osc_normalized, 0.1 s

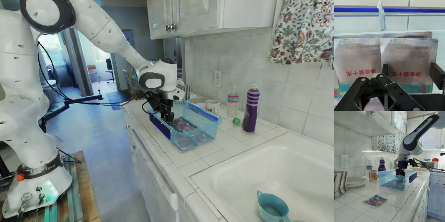R 564 19 39, 4 27 -96, 10 96 27, 64. Camera 156 -695 438, 47 79 -38, 84 -53 -7

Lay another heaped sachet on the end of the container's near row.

[0.000, 0.000, -0.002, 0.000, 0.000, 0.000, -0.24]
